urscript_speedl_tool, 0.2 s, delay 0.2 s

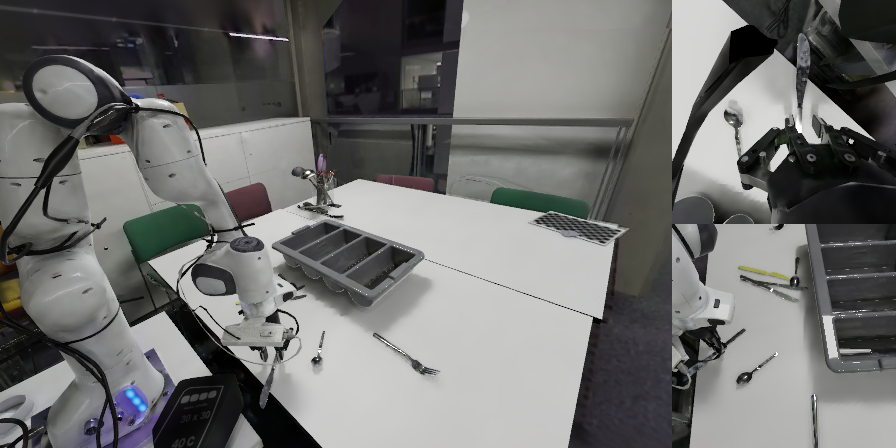R -214 625 539, 0 100 0, -100 0 7, 34. Camera 650, -3 42 91, 100 7 0

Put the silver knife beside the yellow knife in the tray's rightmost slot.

speedl(in_tool([0.001, -0.002, 0.022, 0.00, 0.00, 0.00]), a=5)
rq_move(152)
